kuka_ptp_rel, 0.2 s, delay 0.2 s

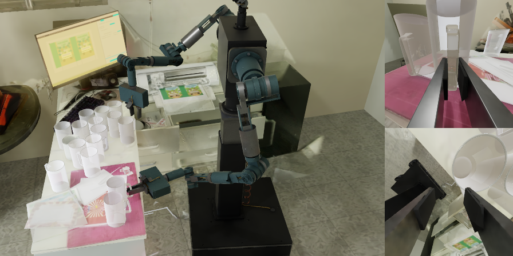R joints -39 101 54 -60 22 107 -15, 549 -53 162, -1 0 -100, 80 -60 0, 40. L joints -78 -79 131 -77 101 70 -121, 552 404 59, 90 43 0, 43 -90 0, 11. Torso joints 140. Base. Camera 361 1636 1222, -5 -82 -56, -100 6 0

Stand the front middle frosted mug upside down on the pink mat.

R: PTP_REL {A1 0.86, A2 0.69, A3 -0.02, A4 1.89, A5 -0.01, A6 -0.68, A7 -1.53}
R: GRIP(40.3)
L: PTP_REL {A1 -0.09, A2 -0.09, A3 0.00, A4 0.49, A5 0.13, A6 0.02, A7 -0.42}
L: GRIP(0.0)
